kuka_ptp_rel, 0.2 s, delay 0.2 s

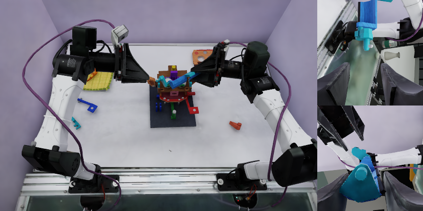R joints 11 76 70 -3 -65 84, 281 -77 378, 23 97 -7, -7 -6 -100, 38. L joints -12 83 100 -55 69 -31, 245 86 408, 9 -97 -23, -37 -24 90, 37. Camera -164 54 954, 49 -2 -87, -2 -100 1

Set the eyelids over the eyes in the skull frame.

R: PTP_REL {A1 -3.87, A2 4.65, A3 11.77, A4 -16.93, A5 1.23, A6 -0.69}
R: GRIP(0.0)
L: PTP_REL {A1 -4.20, A2 3.16, A3 4.36, A4 -0.48, A5 -13.93, A6 -10.14}
L: GRIP(81.6)
